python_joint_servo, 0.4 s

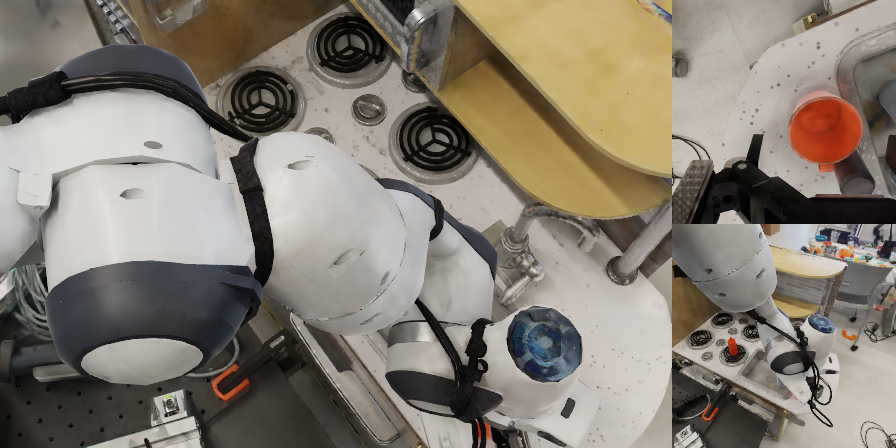R joints -20 55 -9 -103 18 158 -22, 534 -303 57, 0 1 -100, 33 94 0, 88. Camera 267 -369 1144, 22 32 -92, 83 -55 0
arm.servo_j([-0.342, 0.962, -0.158, -1.797, 0.315, 2.753, -0.384])
arm.gripper.move(0.088)

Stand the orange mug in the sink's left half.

arm.servo_j([-0.336, 0.959, -0.163, -1.808, 0.316, 2.758, -0.378])
